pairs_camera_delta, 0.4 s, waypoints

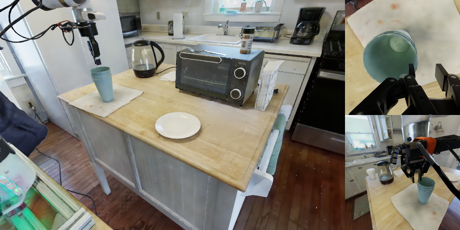R -359 -255 845, 10 88 47, -52 -36 78, 35. Camera 404, -4 -85 -53

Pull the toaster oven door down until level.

position x=+46 y=-38 z=-44 rotation rx=+13.9 ry=-0.1 rz=+4.1 grip=+6
